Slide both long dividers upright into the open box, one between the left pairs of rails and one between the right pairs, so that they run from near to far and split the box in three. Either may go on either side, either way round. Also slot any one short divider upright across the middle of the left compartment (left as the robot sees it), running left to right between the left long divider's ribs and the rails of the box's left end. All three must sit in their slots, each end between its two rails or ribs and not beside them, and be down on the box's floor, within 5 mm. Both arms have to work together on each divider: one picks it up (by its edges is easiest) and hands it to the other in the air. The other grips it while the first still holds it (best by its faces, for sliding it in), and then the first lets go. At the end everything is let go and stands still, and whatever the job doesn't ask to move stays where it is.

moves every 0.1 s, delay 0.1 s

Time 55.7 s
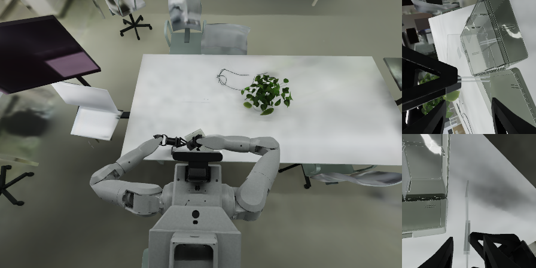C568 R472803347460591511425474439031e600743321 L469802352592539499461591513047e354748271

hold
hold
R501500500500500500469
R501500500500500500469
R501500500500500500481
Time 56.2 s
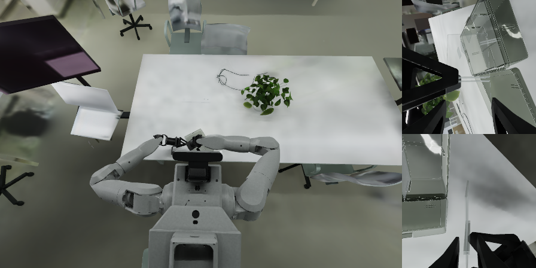C568 R472803347461591511425475439007e600743321 L469802352592539499461591513047e354748271

R500500500500500500493
R500500500500500500493
R500500500500500500493
R500500500
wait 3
R500500500 L500500501500500500521
L500500500500500500521
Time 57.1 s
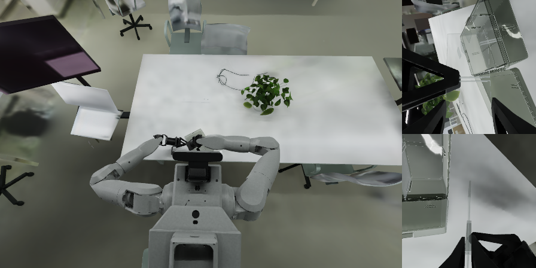C568 R472803347461591511425475439007e600743321 L469802352592539499461591513052e354748271

R503501500 L491496500500500500515
R507503500 L481492500e486477502
R521503504499502495494 L479493500e485474503
R534502507497503490494 L480492505
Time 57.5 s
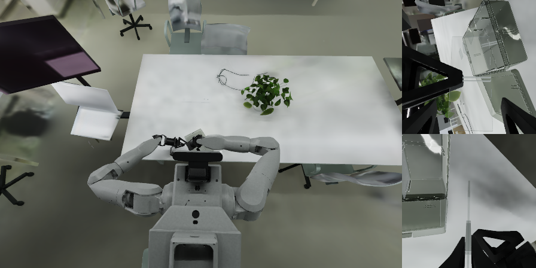C568 R476804347464593510423477441007e602741321 L463802350592540498461591512066e351743272

R540501510497503488494 L485490507
R526497510499502493494 L493493503
R526498509499503492494 L493496500
R532499508498503490494 L491496499e493485503
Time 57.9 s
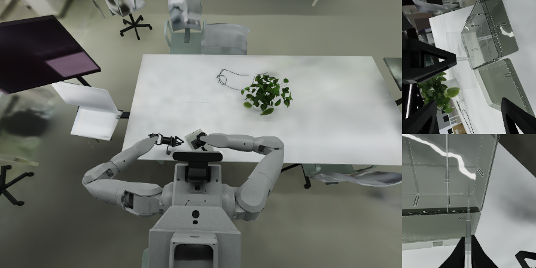C568 R487804350475596509418484445007e606738321 L460799352592539499461591513066e348739272

R537499510498503488494 L488495500e491482503
R527498510499502492494e508494498 L489495504
R523497509499502494494e507496497 L494492508
R523500505498502493494 L499496504
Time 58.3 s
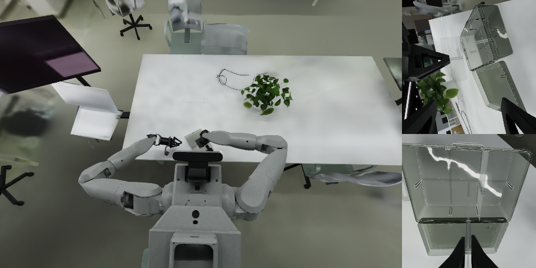C568 R498804352487599507415493447007e608734321 L457798352592540499460591513066e346735272

R524501505498502492494
R522500507499502494494
R516498507499502495494 Le498493505
R514498506499501496494 Le497491506
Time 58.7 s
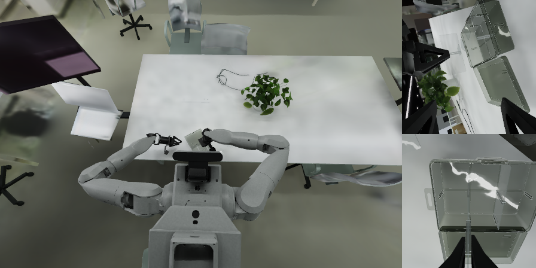C568 R506805353496600504414499450007e610733320 L457798352592539499461591512066e346734273

R509499504 L498498503
R503501501e501505497 L497495506
R501504498e499508496
R499506496 L500504496
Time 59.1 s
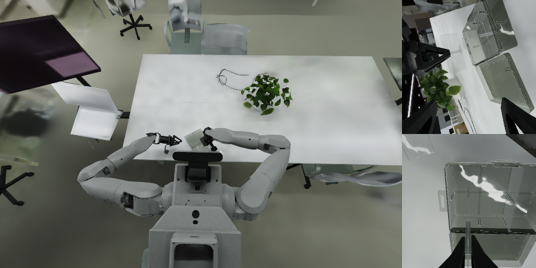C568 R508805354498600504413500450007e611732320 L457796353592539500461591514066e346733274

R498506497 L500503497
R498506498
R499505498 Le498492505
R499503498 Le498493505
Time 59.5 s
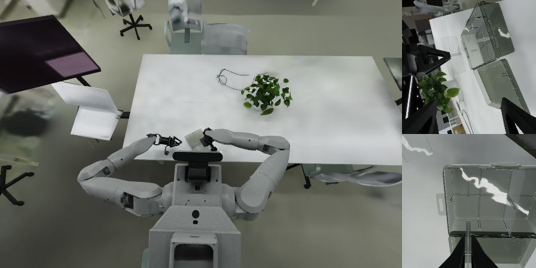C568 R508807353499600504414501450007e611734319 L457798351592539498461591512066e346732275

L499498502
L500497503
L500504496
L500504496
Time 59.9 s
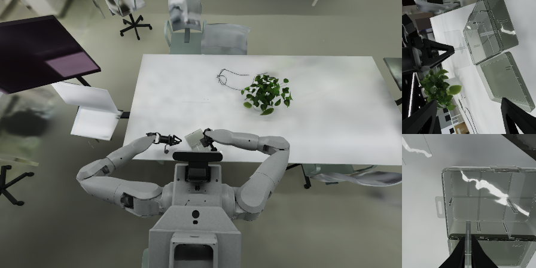C568 R508807353499600504413501450007e611734319 L457797353592539499461591514066e346731275

L500502498
hold
hold
hold
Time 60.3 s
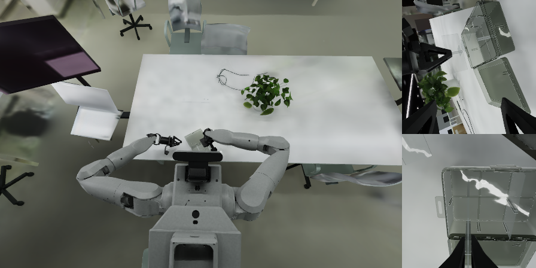C568 R508807353499600504413501450007e610734319 L457798352592540499461591513066e346731275

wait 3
R498502499
R496504498
R494506497
R495505496
R497506496
R499506497
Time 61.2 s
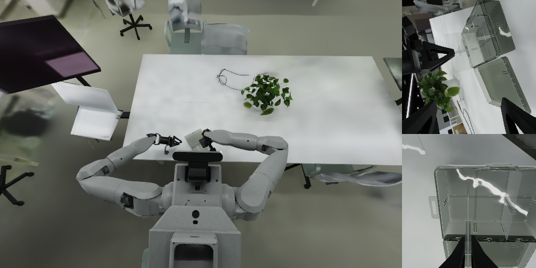C568 R506809352499600504413501450007e609736319 L457798352592540499461591513066e345731275

R500506497
R500504497
hold
hold
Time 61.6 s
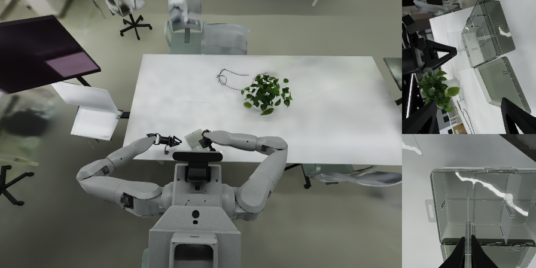C568 R506810352499600504413501450007e609736319 L457798352592540499461591513066e345731275

hold
R500502498
R500505496500501500494
R500507495
R500507493
R500505494
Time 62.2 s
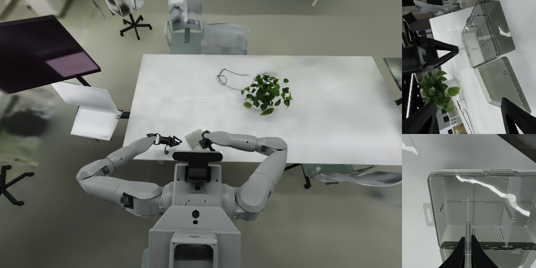C568 R506812350499600504413501451007e609737318 L457798352592540499461591513066e345731275

R499505498498500499494
R498506500497500498494e494508500
R497505501e493508500
R497506498
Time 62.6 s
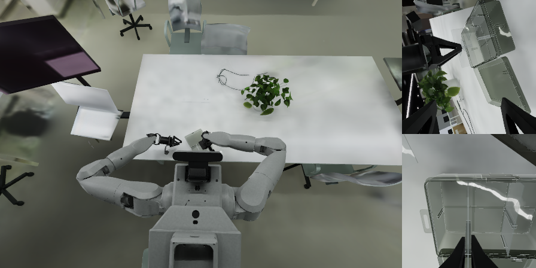C568 R506815350501600502413501451007e607739318 L457798352592540499461591513066e345731275

R498506498
R499504499
hold
hold
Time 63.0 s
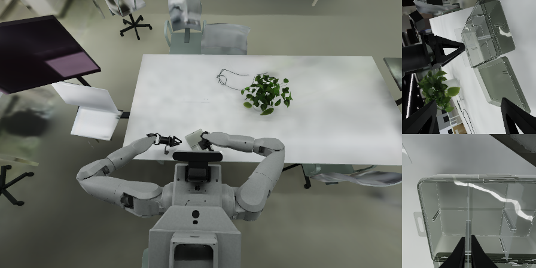C568 R505816350501600501413501451007e606741318 L457798352592540499461591513066e345731275

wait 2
R499501499
R499503499
R499504499
R500504500
R499503500
